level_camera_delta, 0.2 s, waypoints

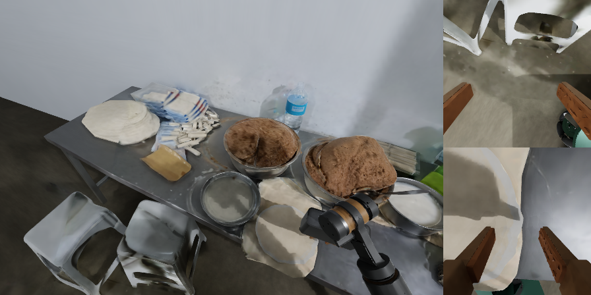R 296 641 264, 8 98 18, 93 0 -37, 37. L -420 906 98, -1 92 39, 100 0 1, 72. Base. Camera 690, 0 70 72, 100 0 0

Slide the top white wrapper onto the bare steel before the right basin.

R503512500497501501498 L500500500
